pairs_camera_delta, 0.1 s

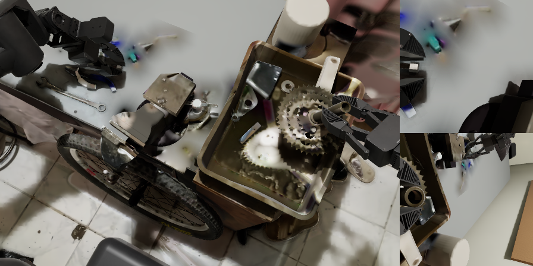R 266 -50 661, -60 -53 60, 75 -63 20, 29. L -229 -187 910, 45 22 86, -11 97 -19, 30. Camera 1569, 1 -31 -95

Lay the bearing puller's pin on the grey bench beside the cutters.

R: grip=-29 | L: position x=+4 y=-13 z=-43 rotation rx=+0.3 ry=+0.3 rz=-0.1 grip=+1
